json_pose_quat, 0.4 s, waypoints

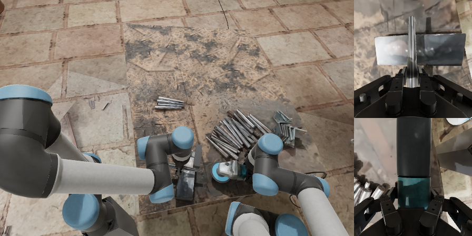R 246 -267 79, 0 0 -100, -100 -1 0, 63. L 237 33 84, 0 1 -100, -100 7 0, 20. Camera -104 37 1010, 54 3 -84, 9 -100 3
{"right": {"position": [0.246, -0.267, 0.079], "rotation": [0.000, 0.709, -0.705, 0.002], "gripper": 0.063}, "left": {"position": [0.237, 0.033, 0.084], "rotation": [0.003, -0.682, 0.732, 0.002], "gripper": 0.020}}

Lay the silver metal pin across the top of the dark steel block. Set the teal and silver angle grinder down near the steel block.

{"right": {"position": [0.242, -0.246, 0.078], "rotation": [0.000, 0.698, -0.716, 0.002], "gripper": 0.023}, "left": {"position": [0.216, 0.015, 0.085], "rotation": [0.001, -0.689, 0.725, -0.002], "gripper": 0.000}}
